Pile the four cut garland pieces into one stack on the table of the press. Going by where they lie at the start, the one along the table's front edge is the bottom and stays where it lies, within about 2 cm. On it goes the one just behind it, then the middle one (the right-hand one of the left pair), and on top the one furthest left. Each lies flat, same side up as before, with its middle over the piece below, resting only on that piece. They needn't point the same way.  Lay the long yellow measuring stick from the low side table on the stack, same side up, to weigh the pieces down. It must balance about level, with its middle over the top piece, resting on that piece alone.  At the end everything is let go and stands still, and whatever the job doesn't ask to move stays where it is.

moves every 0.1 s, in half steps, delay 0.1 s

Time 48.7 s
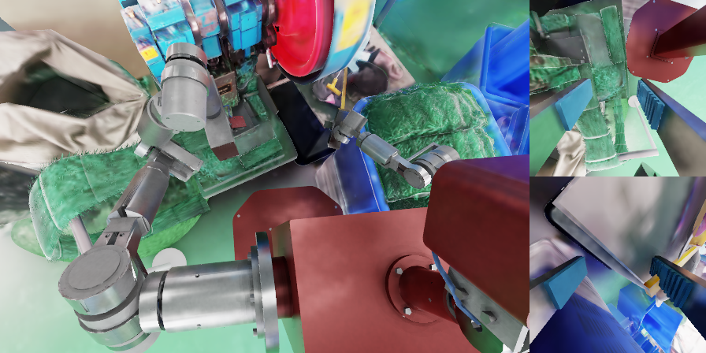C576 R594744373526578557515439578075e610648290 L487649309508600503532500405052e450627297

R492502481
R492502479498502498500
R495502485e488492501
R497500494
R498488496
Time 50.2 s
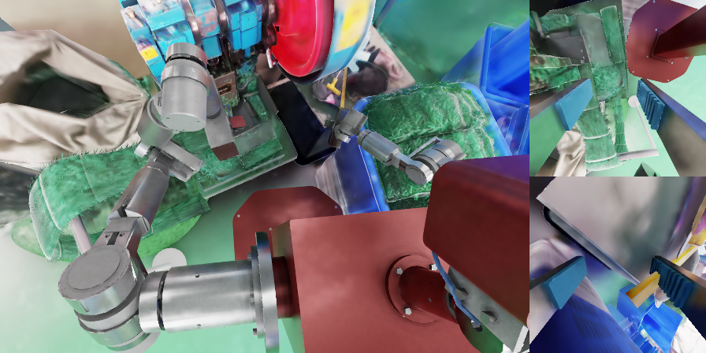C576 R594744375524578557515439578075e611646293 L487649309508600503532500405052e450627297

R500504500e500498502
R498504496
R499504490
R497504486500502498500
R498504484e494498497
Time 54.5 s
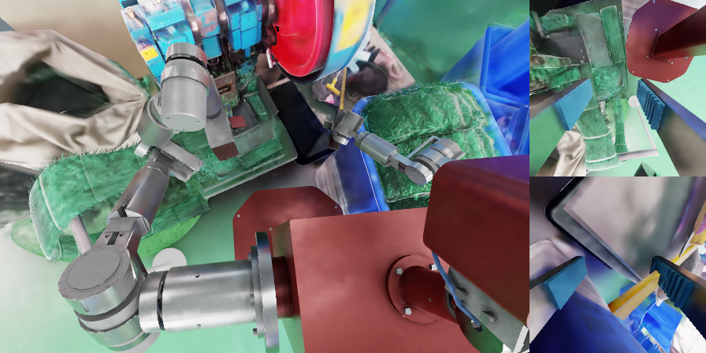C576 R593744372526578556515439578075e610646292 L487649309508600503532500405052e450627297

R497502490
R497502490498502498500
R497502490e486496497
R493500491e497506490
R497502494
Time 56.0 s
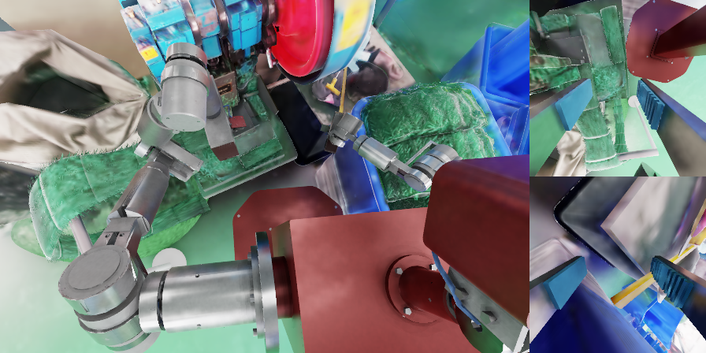C576 R590742368527579554516441579075e611650289 L487649309508600503532500405052e450627297

hold
R506498501509496495495
R510498503517492490495
R512498503522490486490e496510481
R512496505524490486490
R508496501521490488490
R508496499519490488490
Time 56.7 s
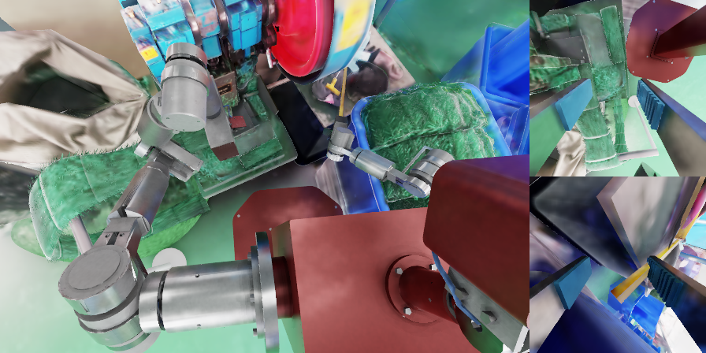C576 R594742369530566569505427568062e611652285 L487649309508600503532500405052e450627297

R506500499515492491490
R500500498509494495490
R498486498513496493490
R496472498519494492490
R492468497515496491490
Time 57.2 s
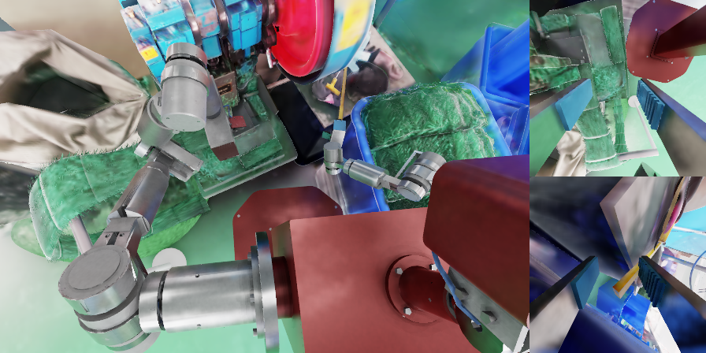C576 R593739368529554579497418557044e607651282 L487649309508600503532500405052e450627297

R492464501509498495490
R491456505507498493490e535532475
R494456501507498491490
R489444507507498489490
R483436510507498491490
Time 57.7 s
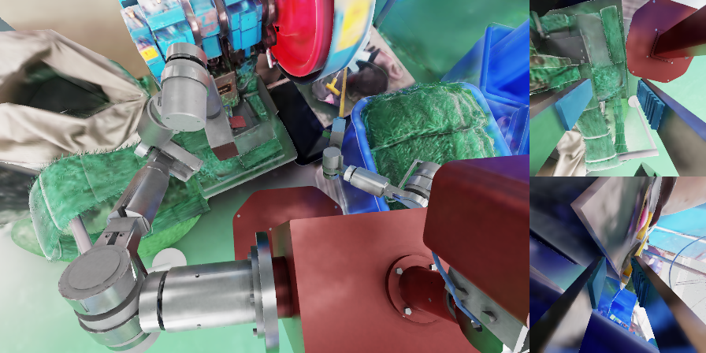C576 R591728368531544584488414550026e611656277 L487649309508600503532500405052e450627297

R480434514510498497490
R480436516512498501490
R482428522516500504491
R483422528519502508493
R487420533515506514495
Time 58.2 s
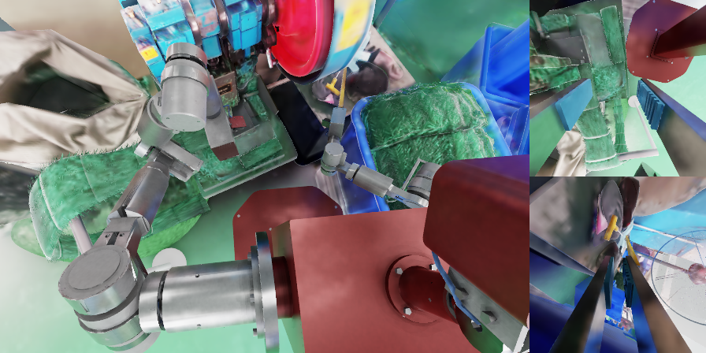C576 R586710373530534589487409539008e614657277 L487649309508600503532500405052e450627297

R491422533510508517495
R493412533509502515495
R495406534507494509495e539496532
R493404533507492509495e539492536
R497406534507494507505
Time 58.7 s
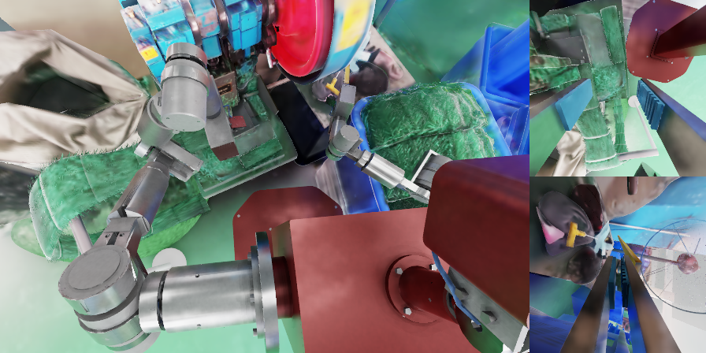C576 R583686382527529592498405531005e618656282 L487649309508600503532500405052e450627297

R499406534507494507500
R501402534507494509500
R513410531505488509500
R525414529505484507500
R534434524504476502500
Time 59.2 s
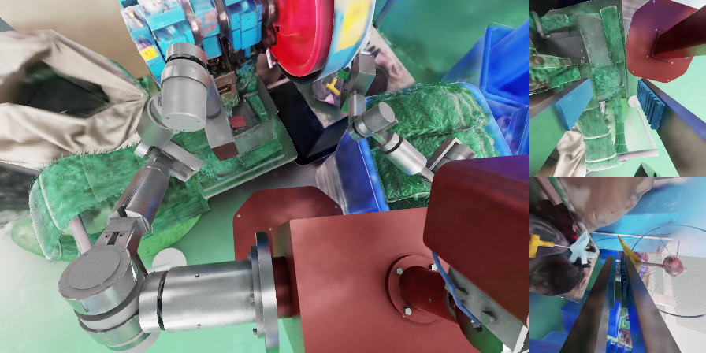C576 R584661391517525595503403525005e629653290 L487649309508600503532500405052e450627297

R540444522504468500500
R552450519502466500500
R557454516502466500500
R561452516502464500500
R563456516502466498500
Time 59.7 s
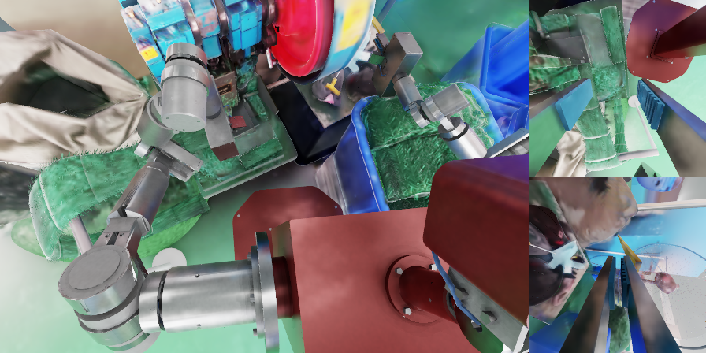C576 R596647396487524596497403523006e662644295 L487649309508600503532500405052e450627297

R564450519502466500500
R563452516502466500500
R567450517502466500500
R561452514502466500500
R541468510502482502500
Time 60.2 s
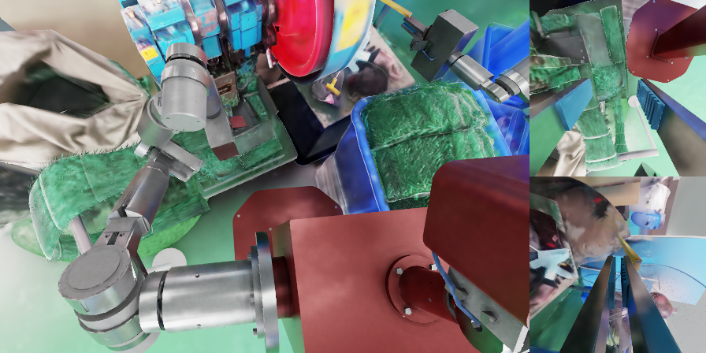C576 R611636400455523586488403520006e692617292 L487649309508600503532500405052e450627297

R519480508
hold
hold
hold
hold
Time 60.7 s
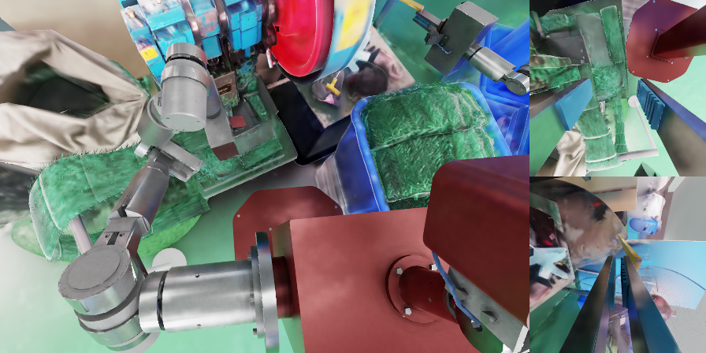C576 R615633401451522585489402519006e697605289 L487649309508600503532500405052e450627297

R505496494502500498500e505500494
R516488478508496497500e518484478
R527480452513492493500e535462457
R540478426515486491500e545446434
R541482394513480491500e549436411
R534496365505476494500e545434394
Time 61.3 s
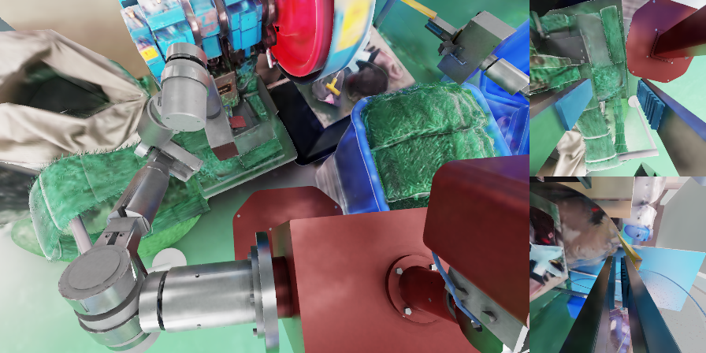C576 R621628388445516582484402508006e704598279 L487649309508600503532500405052e450627297

R532508340496476498500e537434377
R520518323490474501500e526444368
R511522318483474504500e511456368
R498524325479478508500e499466375
R484516344481482508500e491480393
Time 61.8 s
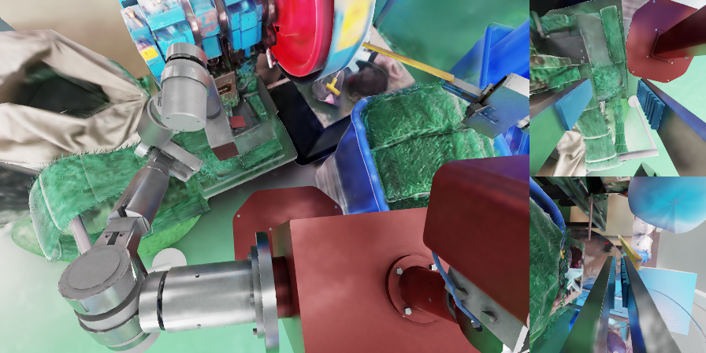C576 R624632342426521564483402513005e711583248 L487649309508600503532500405052e450627297

R484508386483488508500e488488418
R489504431489492505500e493494453
R496502476e498498484
R500502496
hold
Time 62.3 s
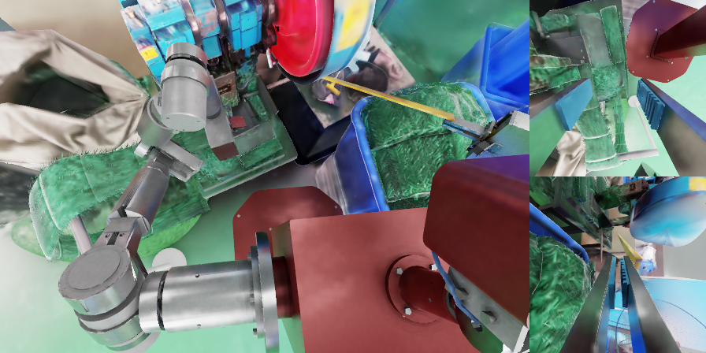C576 R621634321420523555487403522005e709580232 L487649309508600503532500405052e450627297

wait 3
R496500500500496500500e501502506
R488502501502490498500e506504523
R476504502507480495500e507506545
R462506502507470493500e509510567
R450510501507462493500e508516583
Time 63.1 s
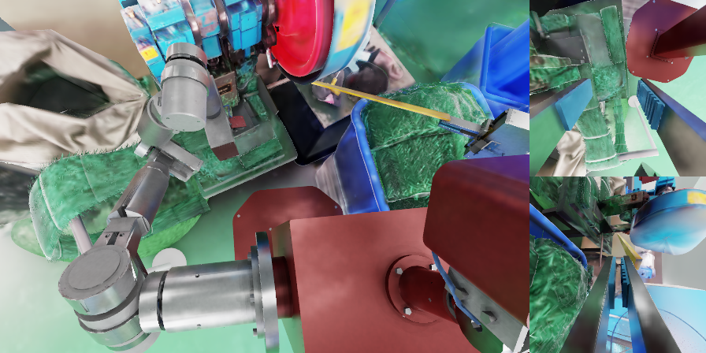C576 R618634321415524547482403517005e710582239 L487649309508600503532500405052e450627297

R440514498511456491500e504524601
R434516497511454491500e495534608
R428520499509452491500e486546615
R418520500511450493500e473560624
R413520503511452495500e459572623
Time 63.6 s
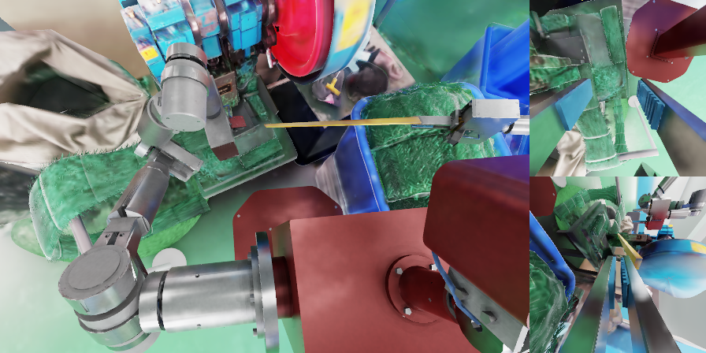C576 R601638321405529511471404498005e708591266 L487649309508600503532500405052e450627297

R411520507508456499500e444582615
R408518511508464501500e431588602
R406514515506470503500e423592587
R410510519502478502500e412594573
R414508519498486504500e408592555
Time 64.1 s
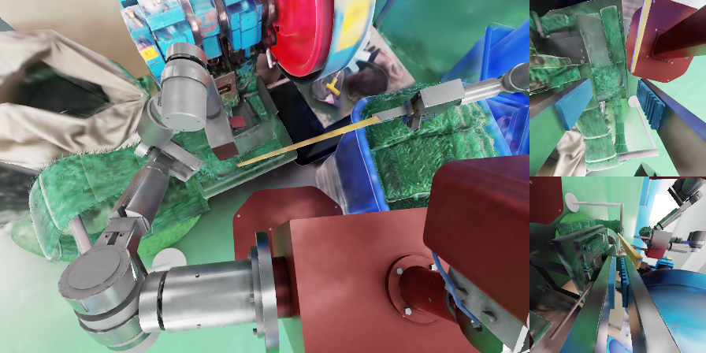C576 R577643325407530480473405482005e692612293 L487649309508600503532500405052e450627297

R418506520495490506500e405586541
R426506519491494505500e407578529
R436504518489498505500e414568515
R446504515487500505500e425556506
R459504510487500505500e438542502
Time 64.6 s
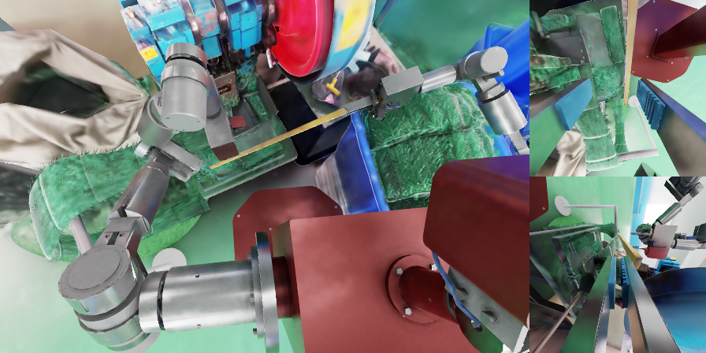C576 R558644331407525473478403487005e670633302 L487649309508600503532500405052e450627297

R469504505490500503500e456530500
R481502504494502501500e474518497
R494502501e492506497
hold
hold
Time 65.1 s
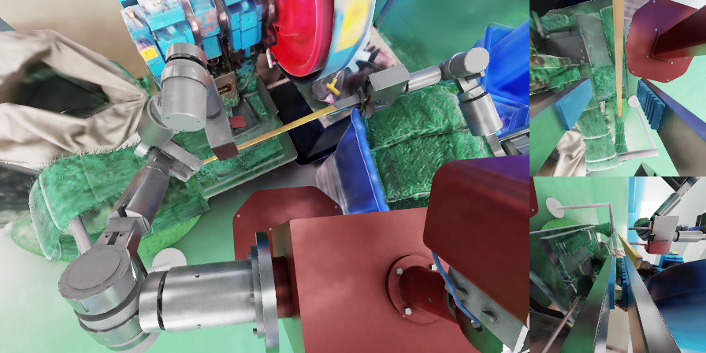C576 R553645332406521472480402493005e661639302 L487649309508600503532500405052e450627296

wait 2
L502518500e497512494
L508556497500494500500e488540479
L511584491500492500500e482558464
L507570489e483548468
L503530494e493520485
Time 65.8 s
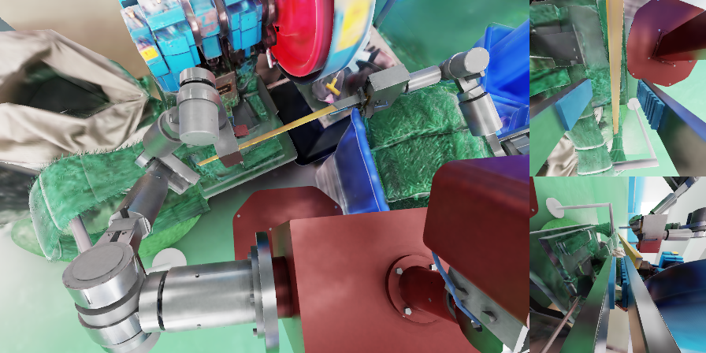C576 R553645332406521472480402493005e661639302 L489661308508600503535500406052e448634293

L500506498
hold
hold
hold
L500500500500500500460
L500500500500500500460
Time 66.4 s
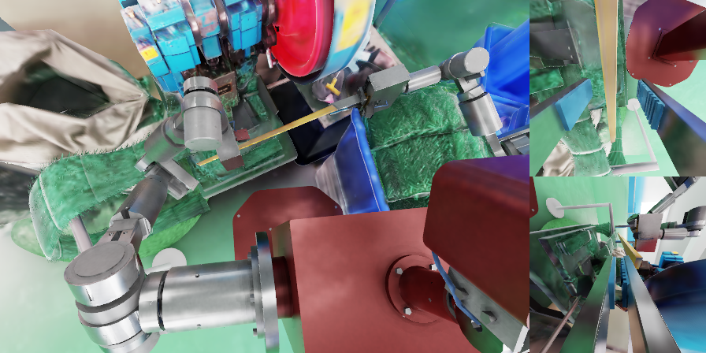C576 R553645332406521472480402493005e661639302 L489663307508600503535500406041e447637291

L500500500500500500470
L500500500500500500483
L500500500500500500491
L500500500500500500491
L500500500500500500491
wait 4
R500500500500500500517
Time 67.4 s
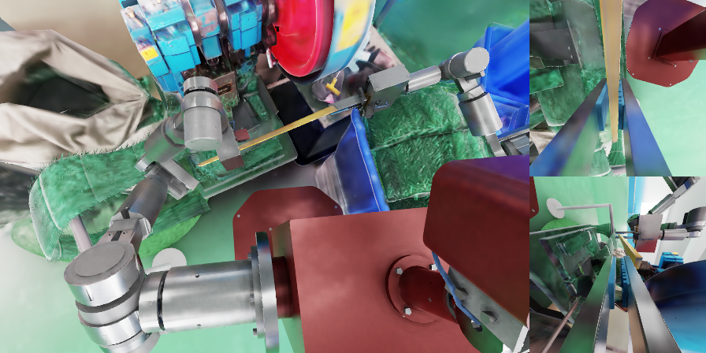C576 R553645332406521472480402493006e661639302 L489663307508600503535500406009e447637291

R500500500500500500517
R500500500500500500506
hold
hold
hold
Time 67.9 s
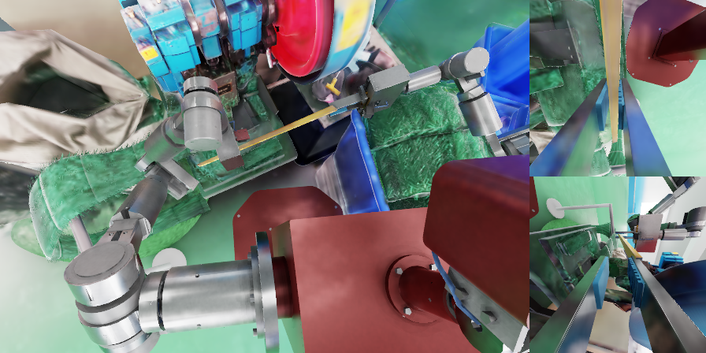C576 R553645332406521472480402493022e661639302 L489663307508600503535500406009e447637291

R510496503500500500508
R518494506500500500508
R517494508
R516494506
R516494506
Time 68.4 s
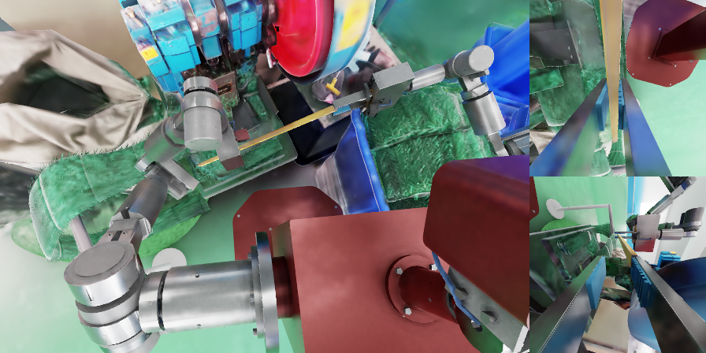C576 R555644333406521472480402494029e662638302 L489663307508600503535500406009e447637291

R510498503
R521478508
R537456514
R523468510
R506492503
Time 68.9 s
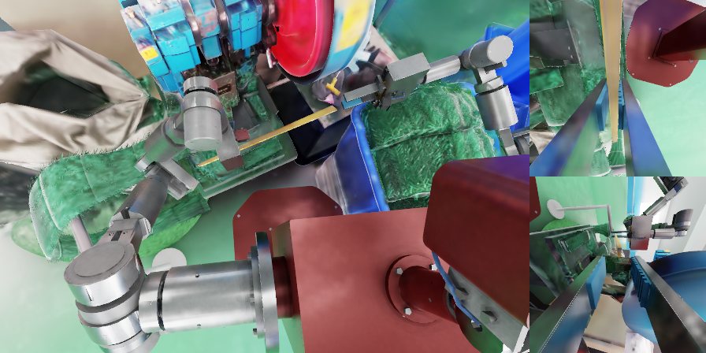C576 R561638335406521472480402493029e665635303 L489663307508600503535500406009e447637291

hold
hold
L502532500495492506491e501512492
L498608496486476521491e499536474
L487664487484470535491e498554460
L480638484491480531491e500544464
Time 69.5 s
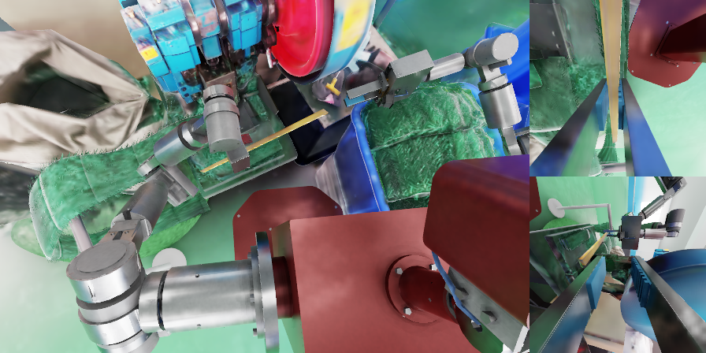C576 R562638336406521473480402493029e666634303 L489678307498600498546499411009e447641288

L487562491497494514491e500520482
L496512498
hold
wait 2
L502508500
L500518500
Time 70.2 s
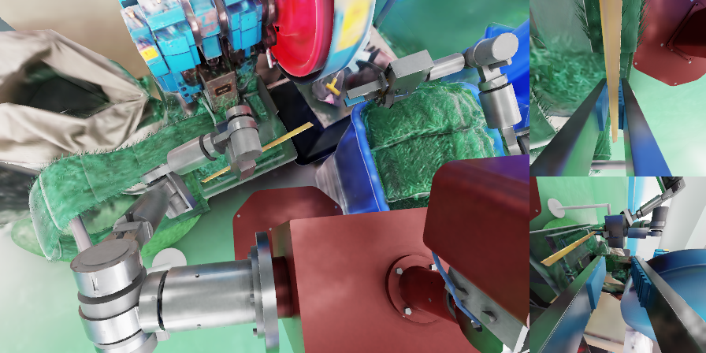C576 R562638336406521473480402493029e666634303 L487691305488599494551501414009e447646284

L500516500
L500512500e516522482
L500506500e522524482
L500504498
L500502500500500500523
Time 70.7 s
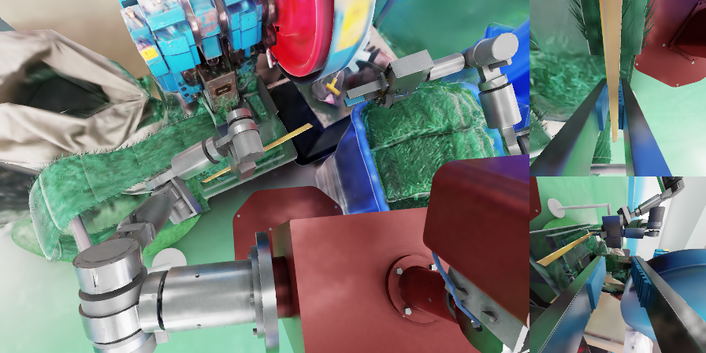C576 R562638336406521473480402493029e666634303 L487694306488599495550501414009e449649281

L500500500500498500523
L502500498500500500511
hold
L500500500
hold
L500466500500500500508
L500430500500500500508
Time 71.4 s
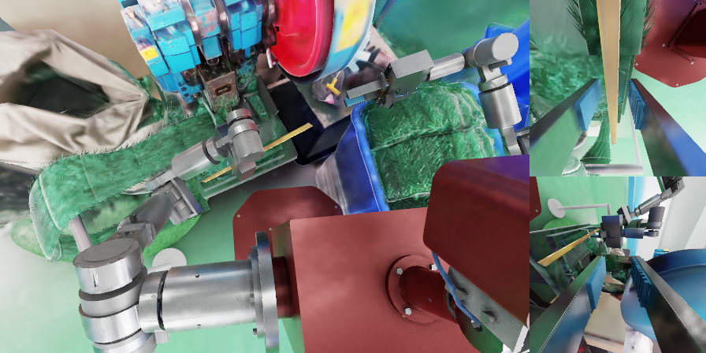C576 R562638336406521473480402493029e666634303 L487693305488599494551501414034e450649281

L497412488500500500508
L492408475500500500505
L496448483
L498486496e491488509
L500500500e485492507
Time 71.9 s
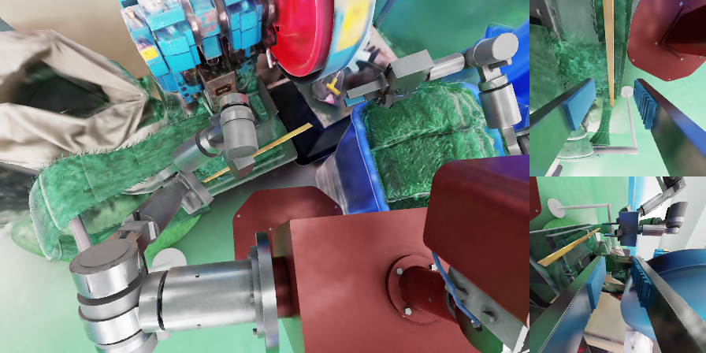C576 R562638336406521473480402493029e666634303 L486675302488599494551501414044e456645286

hold
hold
hold
hold
hold
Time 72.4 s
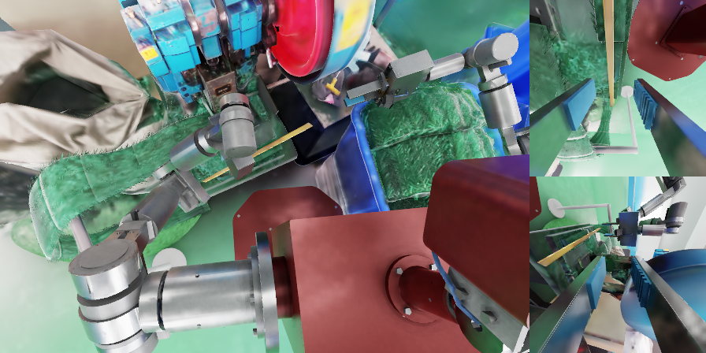C576 R562638336406521473480402493029e666634303 L485675302488599494551501414044e455644287

hold
hold
hold
hold
hold
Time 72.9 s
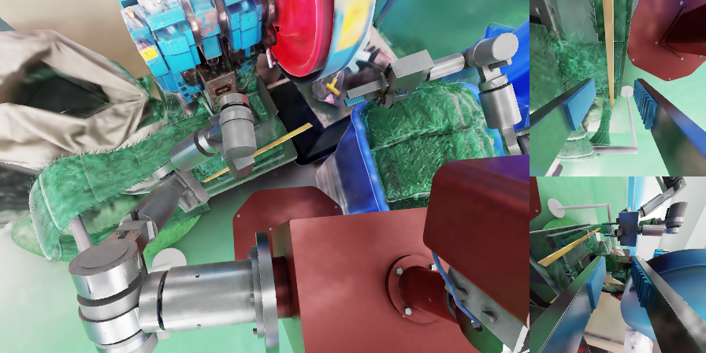C576 R562638336406521473480402493029e666634303 L485675302488599494551501414044e455644287

hold
hold
hold
hold
hold
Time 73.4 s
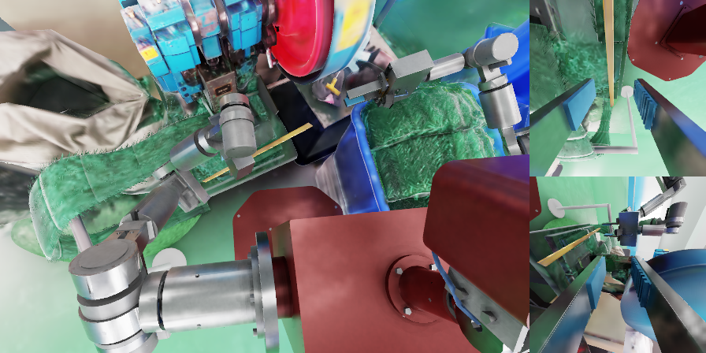C576 R562638336406521473480402493029e666634303 L485675302488599494551501414044e455644287

done
